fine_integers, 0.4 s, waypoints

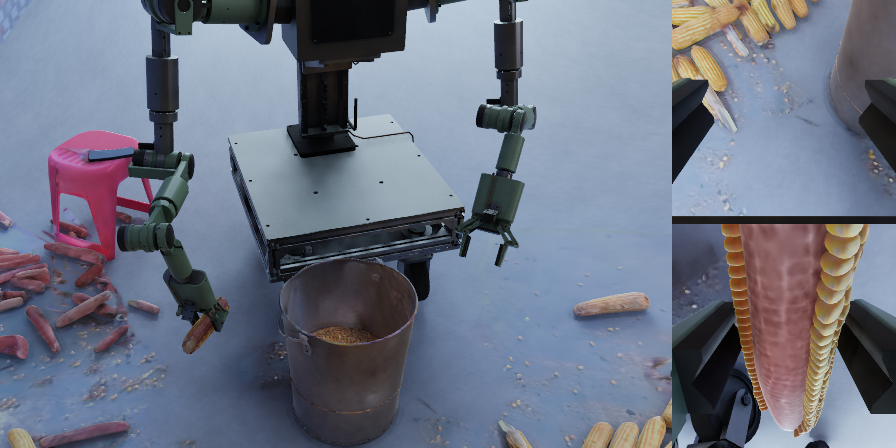R 382 -439 217, -21 19 -96, -55 -84 -5, 46. L 557 170 404, 50 -45 -74, -66 -75 1, 69. Base. Camera 1709 -512 1392, -79 24 -56, 29 96 0
38189,-43871,21734,-28692,8434,3937,4603,55729,16995,40372,25390,-9562,9700,6936,0,0,0

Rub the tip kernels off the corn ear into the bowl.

39433,-43553,31682,-28946,10107,2819,108,53306,11219,42214,24459,-11523,9140,6911,-1,0,-3
